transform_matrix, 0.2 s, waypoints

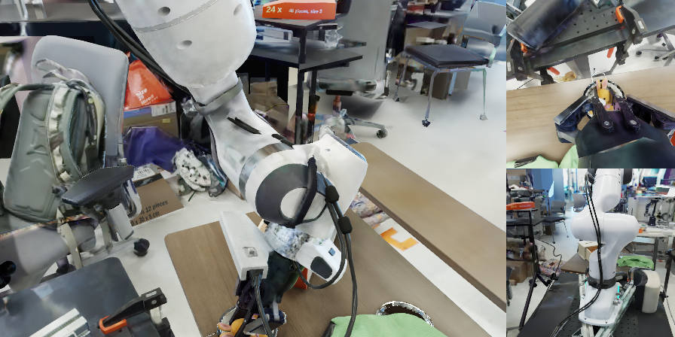R 451 39 37, -48 8 -87, 24 97 -4, 25. Camera 239 -358 601, 44 74 -50, 86 -51 0
matrix: -0.845 0.241 -0.478 0.451 0.230 0.970 0.081 0.039 0.483 -0.042 -0.875 0.037; gripper: 0.025

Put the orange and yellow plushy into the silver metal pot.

matrix: -0.849 0.232 -0.475 0.458 0.204 0.973 0.109 0.042 0.487 -0.005 -0.873 0.029; gripper: 0.005
